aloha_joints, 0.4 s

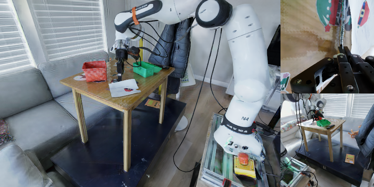R joints -15 30 16 -85 23 97 -35, 622 98 25, -26 52 -81, -39 71 58, 5. Camera 141 687 375, 43 -74 -51, -86 -51 2
[-0.266, 0.531, 0.272, -1.490, 0.406, 1.695, -0.609, 0.06]

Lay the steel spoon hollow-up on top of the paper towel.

[-0.195, 0.480, 0.262, -1.452, 0.186, 1.712, -0.622, 0.00]
